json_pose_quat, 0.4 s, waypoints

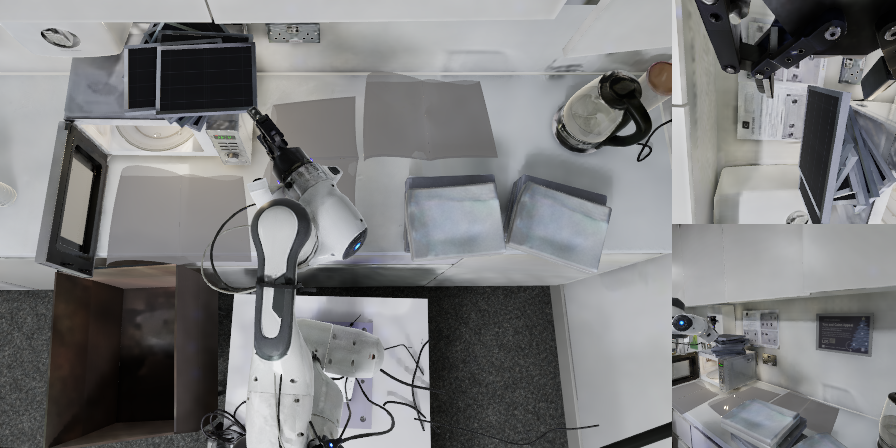R 439 162 468, 78 61 -17, -14 -10 -99, 88. Camera -14 3 1410, 25 -1 -97, 3 -100 2
{"arm": {"position": [0.439, 0.162, 0.468], "rotation": [0.581, -0.686, 0.337, -0.279], "gripper": 0.088}}

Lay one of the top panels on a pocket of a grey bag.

{"arm": {"position": [0.434, 0.155, 0.445], "rotation": [0.563, -0.670, 0.370, -0.312]}}
